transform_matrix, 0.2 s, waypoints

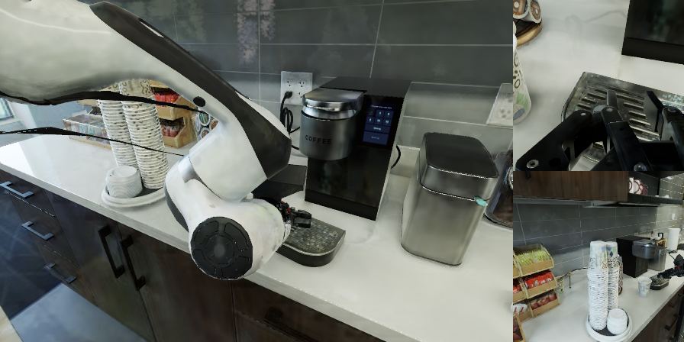R 600 -304 95, 84 26 -47, 30 -95 2, 32. Camera 167 -546 460, 71 52 -47, 58 -81 -2
matrix: 0.446 0.303 0.842 0.600 0.162 -0.953 0.257 -0.304 0.880 0.022 -0.474 0.095; gripper: 0.032

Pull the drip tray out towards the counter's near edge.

matrix: 0.446 0.318 0.836 0.563 0.150 -0.948 0.281 -0.298 0.882 0.000 -0.471 0.140; gripper: 0.073
